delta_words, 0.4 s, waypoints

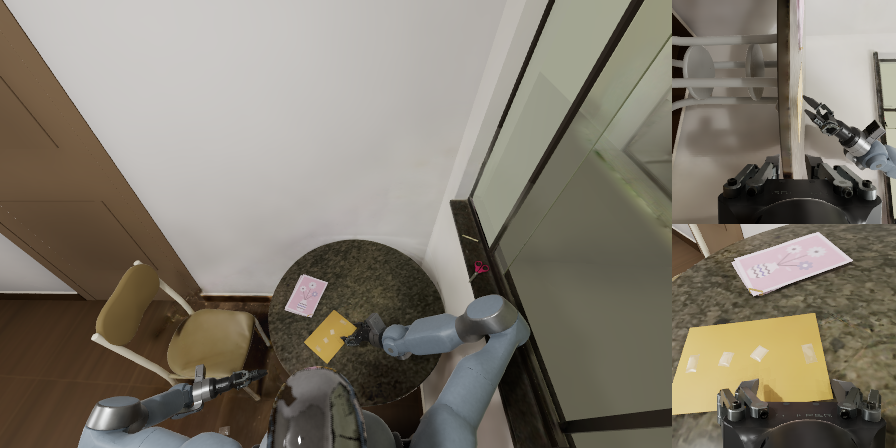R 20 1213 514, -54 73 41, 70 11 71, 79. L -303 1216 357, 94 12 31, 12 -99 4, 28. Camera 1224, -2 74 68, 100 2 0

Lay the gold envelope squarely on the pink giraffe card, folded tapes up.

R left 12 down 2 near 19 tipnear 1 cw 3 close 1 L right 0 tipaway 0 close 1
